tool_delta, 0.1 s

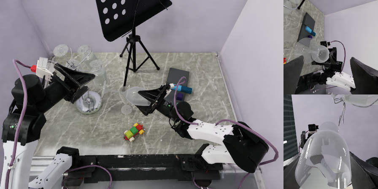R 2 665 393, -81 -24 53, -29 96 0, 75. L -183 537 374, 51 22 83, 44 -90 -3, 89. Camera 966, 2 85 52, 100 -2 0

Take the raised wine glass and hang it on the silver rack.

R493477503511502505481 L499499501500499500501
